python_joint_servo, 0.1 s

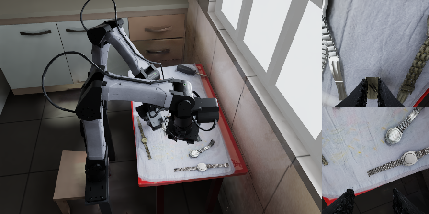R joints -6 95 84 -74 -14 -72, 315 -222 161, 10 23 -97, 91 -42 0, 41. L joints -46 107 68 -51 0 23, 224 -3 25, -1 0 -100, -94 -34 1, 13. Camera 149 -784 884, 11 71 -70, 99 -15 1
right.servo_j([-0.112, 1.652, 1.459, -1.295, -0.238, -1.249])
right.gripper.move(0.041)
left.servo_j([-0.807, 1.868, 1.184, -0.889, 0.000, 0.410])
left.gripper.move(0.013)

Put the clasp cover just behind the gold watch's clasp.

right.gripper.move(0.042)
left.servo_j([-0.818, 1.893, 1.172, -0.849, -0.010, 0.389])
left.gripper.move(0.000)
